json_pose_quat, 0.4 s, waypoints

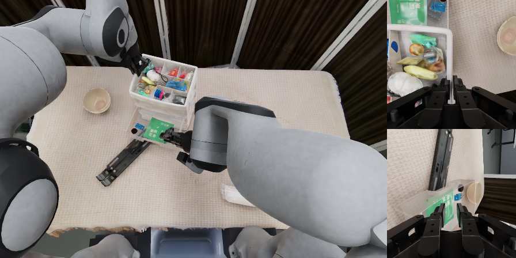R 381 45 140, 36 74 -57, 24 51 82, 19. L 607 142 224, 0 -1 -100, 33 94 0, 5. Camera 133 -35 842, 36 -2 -93, -5 -100 1
{"right": {"position": [0.381, 0.045, 0.140], "rotation": [0.107, 0.197, 0.863, 0.452], "gripper": 0.019}, "left": {"position": [0.607, 0.142, 0.224], "rotation": [0.003, 0.167, 0.986, -0.003], "gripper": 0.005}}

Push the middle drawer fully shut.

{"right": {"position": [0.373, 0.035, 0.152], "rotation": [0.106, 0.198, 0.860, 0.458]}, "left": {"position": [0.604, 0.140, 0.215], "rotation": [-0.005, 0.165, 0.986, -0.002], "gripper": 0.000}}
